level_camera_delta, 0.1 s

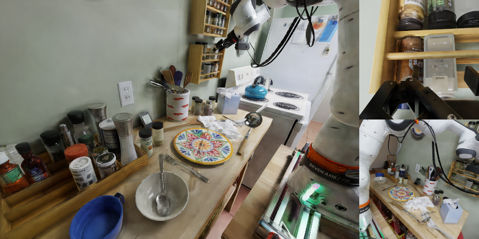R 267 10 1122, -52 58 62, -76 2 -65, 65. Camera 408, 2 46 89, 100 -4 0

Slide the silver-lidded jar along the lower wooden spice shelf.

R496502505498501502499
